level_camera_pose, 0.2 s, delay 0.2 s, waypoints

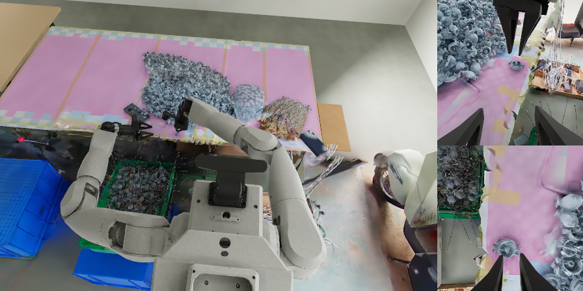R -193 1167 843, -36 93 3, 6 -1 100, 17. L -334 1151 818, 91 34 23, 25 -1 -97, 51. Camera 1214, 2 84 54, 100 -2 0
R452792461464593503506499600017 L417788454591534523525499403051

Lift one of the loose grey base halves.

R451795460463593502506500600018 L417788454591534524526499403052
